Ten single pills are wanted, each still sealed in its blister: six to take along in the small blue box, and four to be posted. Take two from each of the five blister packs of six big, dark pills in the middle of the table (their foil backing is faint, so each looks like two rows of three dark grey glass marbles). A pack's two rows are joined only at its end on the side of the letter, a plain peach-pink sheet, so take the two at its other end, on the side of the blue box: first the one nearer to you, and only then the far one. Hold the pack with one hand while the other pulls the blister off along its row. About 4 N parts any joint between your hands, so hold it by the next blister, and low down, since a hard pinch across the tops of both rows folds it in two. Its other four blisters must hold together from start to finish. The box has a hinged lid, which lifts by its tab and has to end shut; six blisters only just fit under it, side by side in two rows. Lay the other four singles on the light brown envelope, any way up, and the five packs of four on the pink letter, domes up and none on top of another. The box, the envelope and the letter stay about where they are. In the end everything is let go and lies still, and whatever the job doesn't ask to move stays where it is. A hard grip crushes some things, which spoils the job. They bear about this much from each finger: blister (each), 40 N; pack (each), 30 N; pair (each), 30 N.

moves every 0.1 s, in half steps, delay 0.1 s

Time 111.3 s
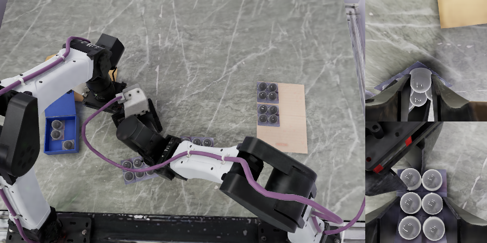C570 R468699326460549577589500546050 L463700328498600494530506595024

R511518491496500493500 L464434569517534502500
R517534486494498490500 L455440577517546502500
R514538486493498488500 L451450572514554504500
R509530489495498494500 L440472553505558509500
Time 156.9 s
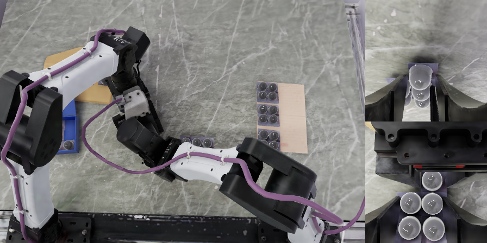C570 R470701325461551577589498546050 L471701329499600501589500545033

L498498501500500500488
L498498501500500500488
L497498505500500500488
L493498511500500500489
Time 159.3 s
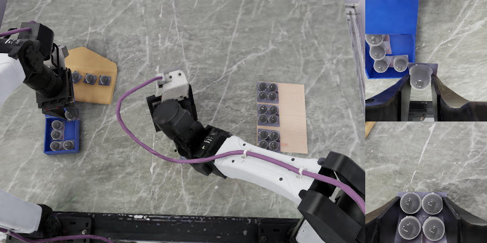C570 R494682329471549582594499533050 L430684319509599510598489516023

R579510507496510495500 L476510496513514494500
R597514507495512494500 L477526491510510494500
R579510510496510495500 L481516495509506495500
R577508508497510497500 L489508509513504497500
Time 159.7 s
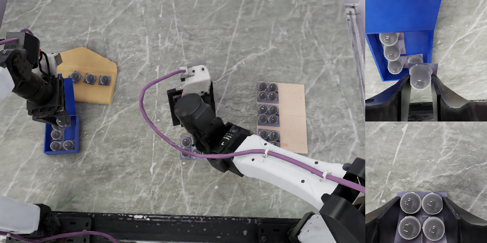C570 R506680332477549584597500526050 L425687315511599509599488510023

R576514504495508497500 L498504517515504496500
R595520507493510495500 L502510514512502495500
R575514508495508497500 L502506512510502497500
R570512506496506495500 L503504513510502497500
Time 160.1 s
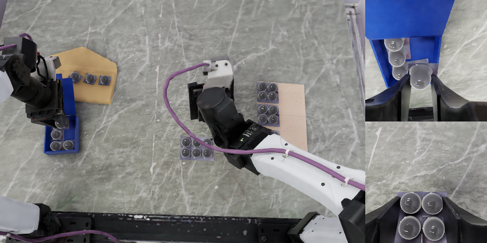C570 R518679335483549586598500519050 L423690316511599511599488509023

R571516503496506495500 L503508510509502495500
R589522504493508495500 L502512509507500496500
R575518505495508497500 L502508506507500496500
R570514506496506498500 L502504509507500496500
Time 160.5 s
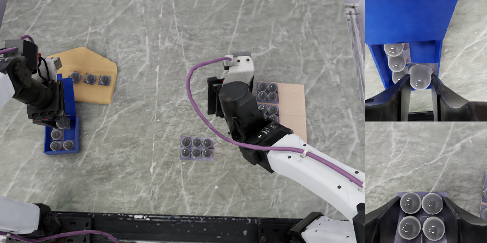C570 R530679337489549586599499513050 L423692316511599512599488509023

R569516505496506498500 L502500509506500495500
R586522506495508497500 L502496509506500495500
R569520505495508497500 L504496507505500496500
R565516506496506498500 L504496507505500496500
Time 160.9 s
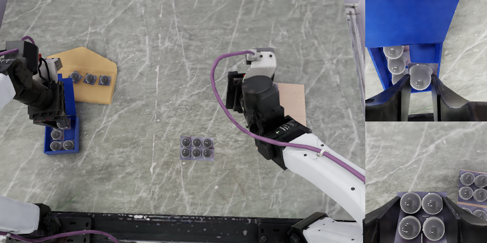C570 R542679340495550587600499506050 L424693316512598513599487508023

R565516506497504500500 L502496506
R580516509497506500500 L501496504
R568516506499506498500
R559512508499504498500
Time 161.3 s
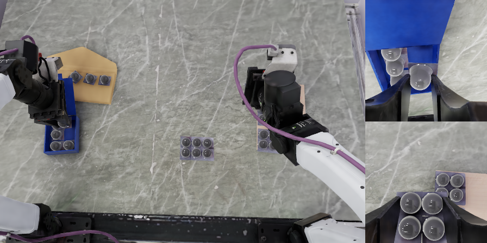C570 R554679342501551586600499499050 L424692317513598514599486508023

R559512511500504500500
R577514514500506500500
R564512511500506500500
R559518511500502500500
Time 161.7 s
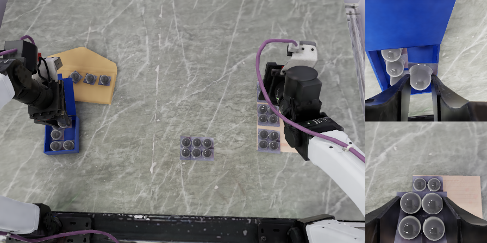C570 R565679344507551586600499493050 L424692317513598515599485508023

R557522512
R571526516498496501500
R561528514
R542538512497494500500
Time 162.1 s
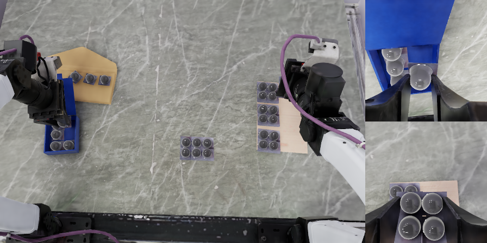C570 R577680346511550586599499488050 L424692317513598515599485508023

R523538512500490500500
R524538514501490502500
R526538509500494500500
R514540504
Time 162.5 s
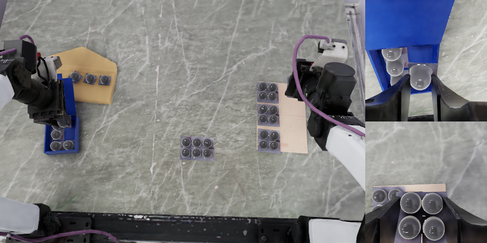C570 R583683348510551585599499489050 L424692317513598515599485508023

R500540500500494500500
R495542497498494501500
R496538495
R497536497
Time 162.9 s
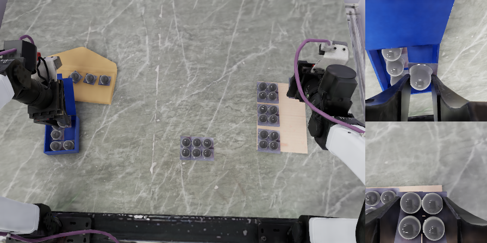C570 R584686348510551586599498490050 L424692317513598515599485508023

R497538497
R499542496
R498538494
R498530494
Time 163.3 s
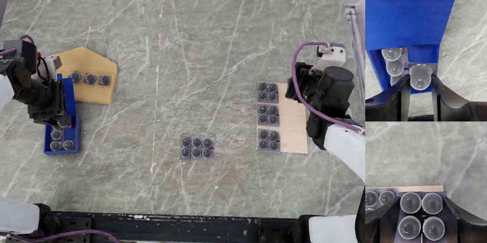C570 R584689349509551586599499490050 L424692317513598515599485508023

R499522496
R499520496
R499522493
R498524491
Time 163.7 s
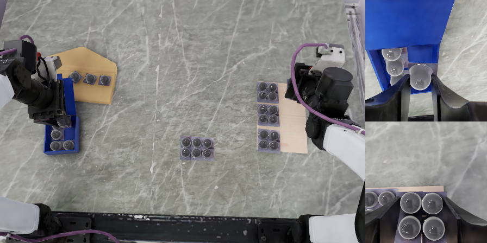C570 R584689349509550586600499490050 L424692317513598515599485508023

R498522491
R501514494
hold
hold
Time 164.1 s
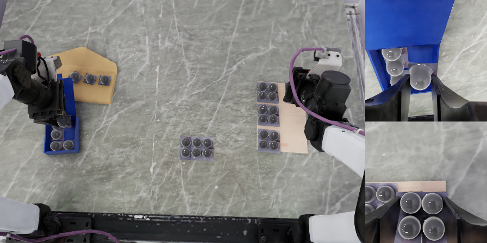C570 R584692348508552585600499492050 L424692317513598515599485508023

hold
hold
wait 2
R499516498 L500500503
R497530500 L501498507
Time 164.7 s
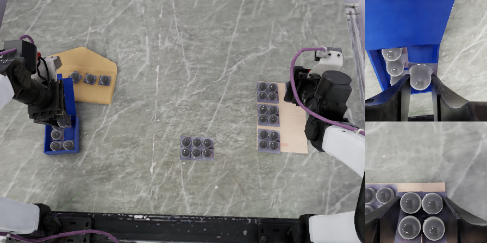C570 R584692348508551586600499492050 L424692317513598515599485508023

R497544500 L501506507
R497550500 L501514507
R498536504 L501526507
R499522508507500499500 L499536506
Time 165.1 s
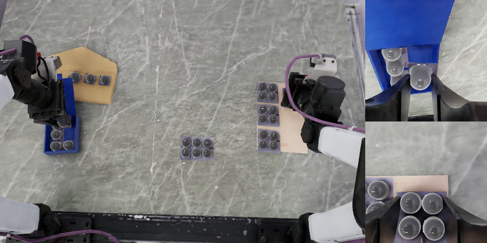C570 R584700347508554584600499492050 L424692317513598515599485508023

R499508511507500499500 L501544504
R499502511507500499500 L501544507
R498500507 L499540508
R498502504 L501536510
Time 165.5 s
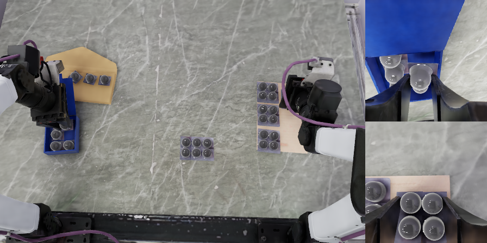C570 R584702347508552585600499492050 L424696316513598515599485508023

L499530508
L499526508
R497502500500500500514 L499520508
R497502500500500500508 L499516508
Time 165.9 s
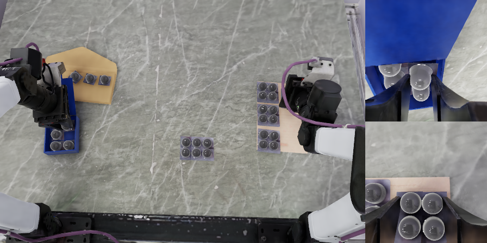C570 R584702348508551586600499492051 L424699317513598516599485508023

R497502500500500500506 L499514508
L501514510
R497482497498500501509 L500514513
R496458495498500501509 L498512517
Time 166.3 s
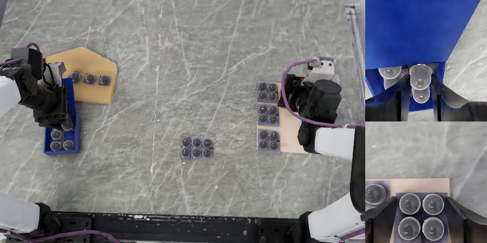C570 R584702348508551586600499491060 L424700317513598515599485508023

R478438487498488501507 L498508517
R463418481501474502500 L500506518
R444426474500460500500 L498504520
R431448464497448500500 L498504520
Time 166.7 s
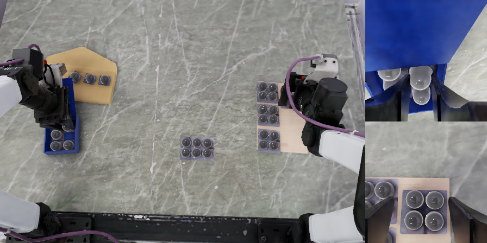C570 R581692346502548588600499498067 L424700317514598514599485508023

R420474455492442499500 L498504520
R412486448492438499500 L500502518
R407492442492436499500 L500496518
R403492440493434501500 L499494514
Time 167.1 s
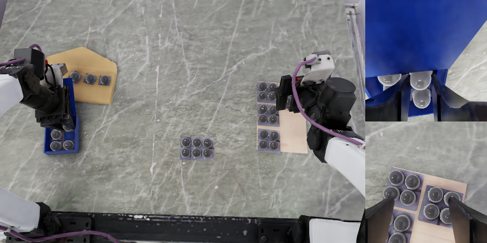C570 R573687342484548586598498520067 L424701318514598513599485508023

R402492439493434501500 L499496508
R403492437493434501500
R405494436493434501500
R406492435493436501500
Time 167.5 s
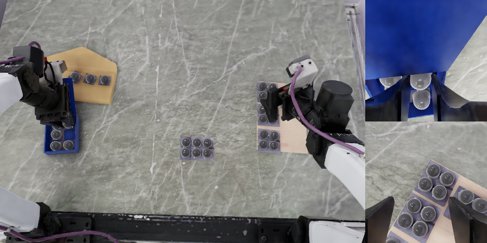C570 R560686336461549578589498546067 L424701319513598515599485508023

R408490436494436502500
R406486438496436501500
R409480441498434501500
R410474445500434503500
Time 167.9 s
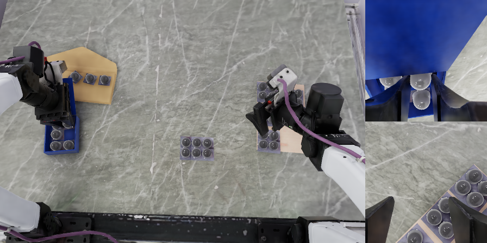C570 R548687328441552562572499569067 L424701319513598515599485508023

R410472445501436504500
R410476442498436504500
R412482438497436503500
R415486436494436502500
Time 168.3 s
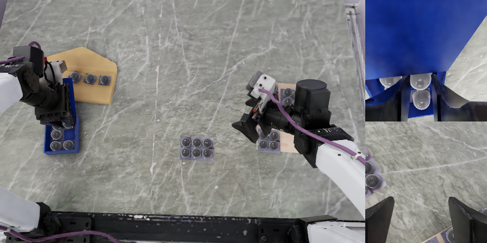C570 R536685321426551544550497587067 L424701319513598515599485508023

R418490436494436502500
R418492433493436504500
R415494430493442504500
R416494427493448504500
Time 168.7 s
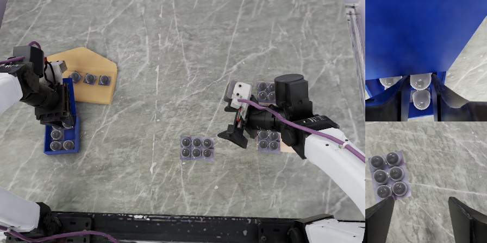C570 R524684315417552522523496597067 L424701319513598515599485508023

R433492439493460504500
R446500451493474504500
R456508463493486504500
R458514465493492504500
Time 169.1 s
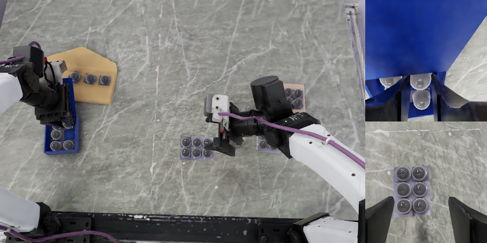C570 R513686307415552505504496600067 L424701319513598515599485508023

R466518469493496504500
R481524477491500502500
R491522489491504502500
R495522494493504501500
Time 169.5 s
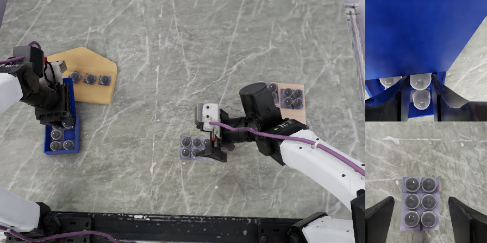C570 R509688304414550503501496600067 L424701319513598515599485508023

R496518493492502499500
R497518490492500499500
R497518490492500499500
R497522487492500499500
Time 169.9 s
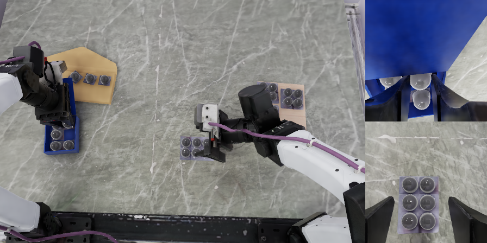C570 R509691305413550504502496600067 L424701319513598515599485508023

R498518486492500499500
R498512486492500499500
R498506486492500499500
R498504488492500499500
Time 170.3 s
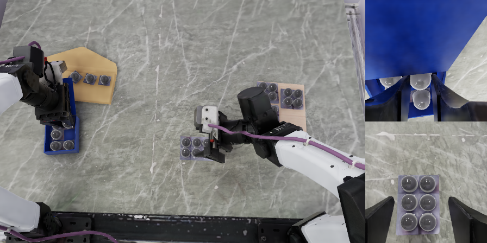C570 R509693305413550504502496600067 L424701319513598515599485508023

R498504486490500498500
R498504486490500498500
R500504487493500498500
R502504490493500498500
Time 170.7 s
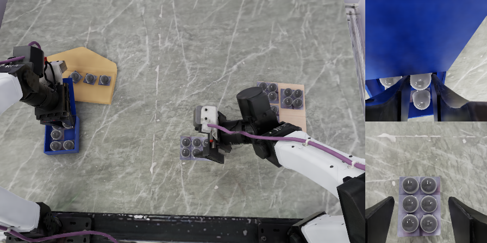C570 R509693304413550503502497600067 L424701319513598515599485508023

R504504492
R503502495
hold
hold
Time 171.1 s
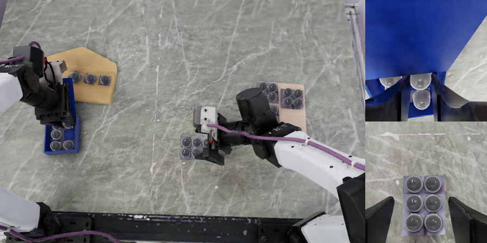C570 R509694303414551502503501600067 L424701319513598515599485508023

hold
R500496503
R500496503
R500496503
R500496503
R500496503
R500496503
R500496503
R500496503 L500500503
R498498501 L499500508
R498498501 L501500507
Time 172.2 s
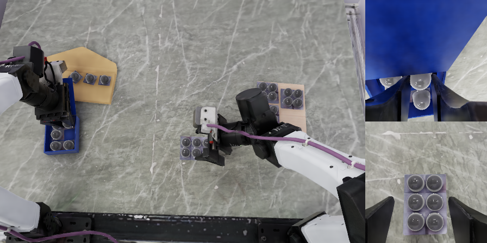C570 R509694302414551502503501600067 L424701319513598515599485508023

L499498506
R500498503
R498498501
hold
hold
R498498501
R500498503
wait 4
R498512504 L500500497500502500514
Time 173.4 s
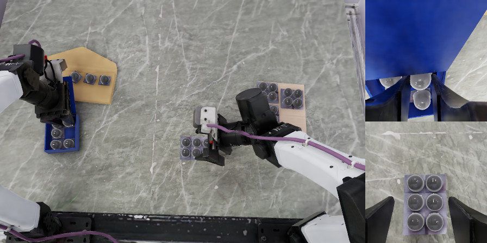C570 R509694303414551502503501600067 L424701320513598515599485508023

R501526507 L502500499500502500506
R499540506 L500500500500502500505
R503554500
R505552496 L499490498
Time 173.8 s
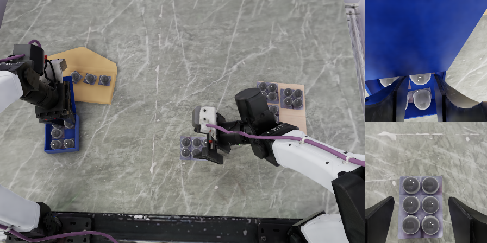C570 R508696304414550502502499600067 L424701320513598515599485508030

R503542497 L500478497
R503528500 L500456497
R502524499 L502438496
R503520497 L502416493
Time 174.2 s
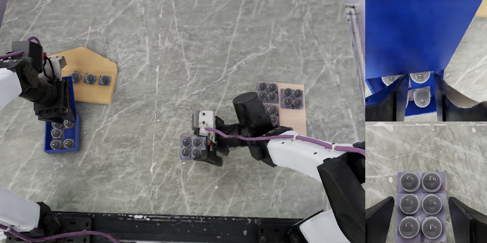C570 R508701304414550502502499600067 L424698322513598516599485507030

R503518495 L501402489
R505516493 L501412486
R505514493 L502444480
R506516492 L502474475493500498500
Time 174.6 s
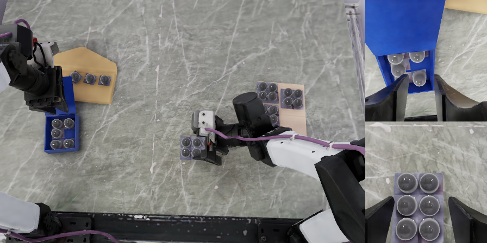C570 R508701304413550503502498600067 L423686324513597519599485507030

R505516491 L502492475492500499500
R506514492 L502494480
R505510493496500498495 L503494487
R502504499500500500495 L501494492
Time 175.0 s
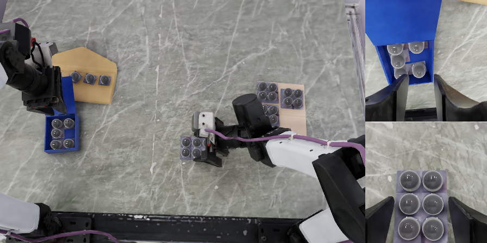C570 R509703303414551502502500600067 L423684322513598516599486507030

R503502500500500500490 L502494493
R503502500500500500490 L502494496
R501500502500500500490 L500496497
R500498500500500500490
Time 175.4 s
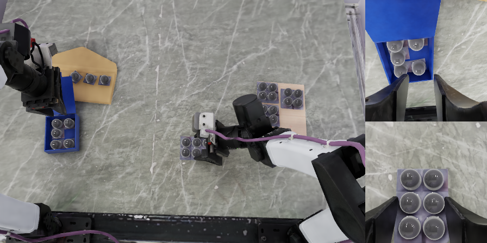C570 R509703303414551502502500600055 L424683321513598515599486507030

R500498500500500500490
R500500500500500500490
R500500500500500500490
R500498500500500500495
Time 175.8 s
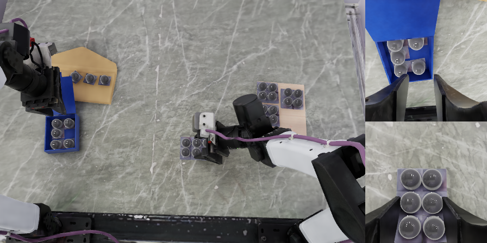C570 R509703303414551502502500600050 L424683321513598516599486507030

R500500500500500500495
R500498500500500500495
R500500500500500500505
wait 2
R500478500
R498458501
R491430505500512500500 L517502504497486500507
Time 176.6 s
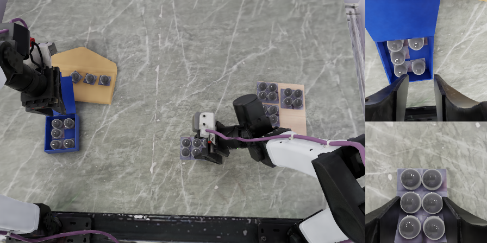C570 R509703303414551501502501600050 L424683321513598516599486507030

R479406515503524500500 L532500510494472499507
R459406529504538502500 L544500515492456499506
R444420536502550499500 L554498520490448501500
R435446544496558498500 L556498526490442503500
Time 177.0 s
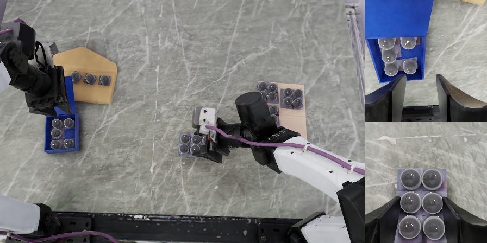C570 R507692303414550508509499600050 L428683321513598515597485517036

R431454558499566498500 L554496530490440503500
R426452570505570503500 L556494529491438505500
R422452578508572506500 L553494526490436503500
R421462580508574506500 L555496522490436503500
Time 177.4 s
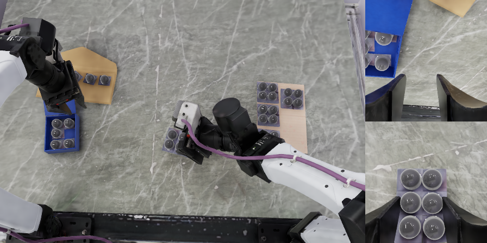C570 R497689305420554524530501595050 L437682324509599513591487540037

R422464578508574506500 L554496520488436505500
R421464580509576508500 L554498518490436506500
R421460577512576511500 L555498516490436506500
R424464574512576511500 L556500513490436506500
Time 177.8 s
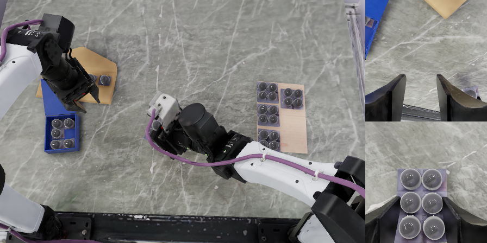C570 R486690312431557544553500585050 L446682325506599510578489562037

R427470572512576511500 L554500512490436506500
R432482565512576511500 L554502512490436506500
R438494560511576509500 L553504508490436506500
R460520546509564508500 L552510506488436507500
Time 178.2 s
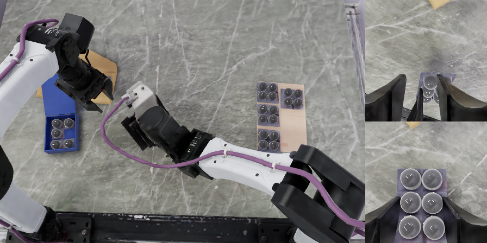C570 R473690319445555562574498567050 L455681326503600506559493580037

R480534538508552506500 L549514503488438507500
R497522528508538506500 L535512505491450508500
R498506525511528509500 L525526505495464507500
R488484523513520513500 L516534507497474505500
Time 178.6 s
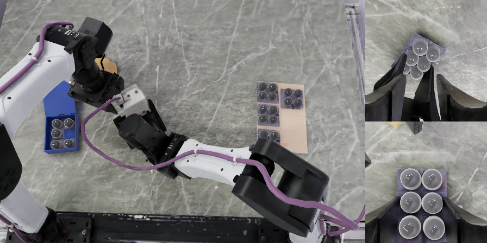C570 R472701322459559570585496552050 L462683326501600501538498593037

R482476523516516516500 L515544506497482505500
R483478520514514514500 L510544502497486505500
R486484517513514513500 L506548498495490507500
R489488515512514511500 L503544500497492505500
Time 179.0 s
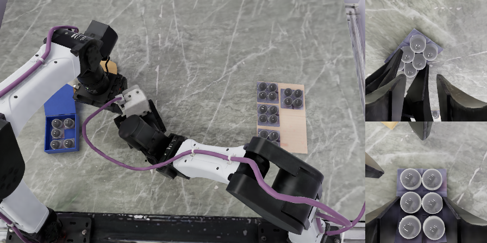C570 R471702323459557572586497551050 L464686327501600501532498595037

R489490515512514511500 L503542500497494505500
R490490513511514509500 L502542499497496505500
R492488512511514509500 L502540499497496505500
R495486509509512508500 L502538499497498505500
